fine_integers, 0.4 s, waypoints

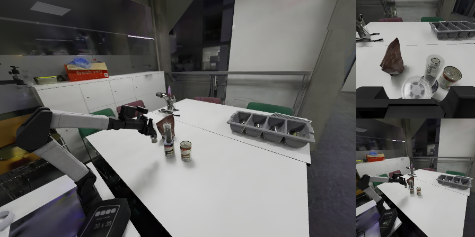R 395 6 195, 90 -4 -44, -4 -100 1, 42. Camera 27 -586 586, 65 64 -41, 68 -73 -6
39513,633,19471,26405,-415,16430,4200

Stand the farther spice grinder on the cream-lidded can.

38612,-6080,22326,26681,-105,16533,0
